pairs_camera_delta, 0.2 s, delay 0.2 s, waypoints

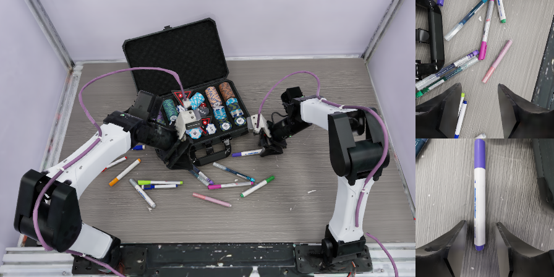R 174 33 1054, -68 45 58, -14 -86 49, 36. L -53 57 900, 78 30 55, 27 63 -72, 42. Camera 951, -3 -50 -86

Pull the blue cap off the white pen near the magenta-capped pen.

R: position x=+3 y=+3 z=+2 rotation rx=-0.1 ry=+0.7 rz=-0.5 grip=-36 | L: position x=+0 y=+0 z=-1 rotation rx=-0.2 ry=-0.1 rz=-0.6 grip=-1
